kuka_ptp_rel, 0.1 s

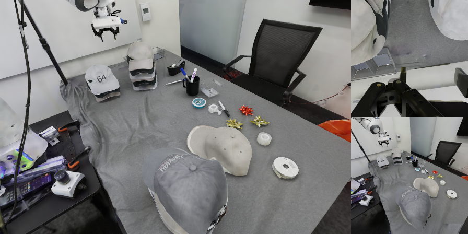R joints 12 17 21 -112 20 141 -60, 547 399 294, 6 41 -91, -97 24 4, 70. Camera 265 -715 617, 40 63 -67, 81 -58 -6

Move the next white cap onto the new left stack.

PTP_REL {A1 0.79, A2 -0.56, A3 1.02, A4 -2.88, A5 1.13, A6 2.19, A7 -1.46}
GRIP(69.4)
